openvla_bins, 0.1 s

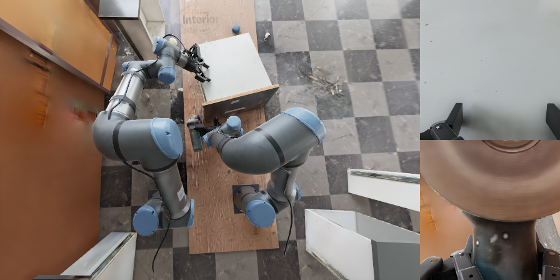R -117 -64 878, -98 -10 19, 13 42 90, 57. L -3 -395 806, 75 9 65, 10 96 -25, 88. Camera 975, 2 -12 -99

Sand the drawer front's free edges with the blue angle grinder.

129 128 128 128 128 128 47 128 128 128 128 128 128 254
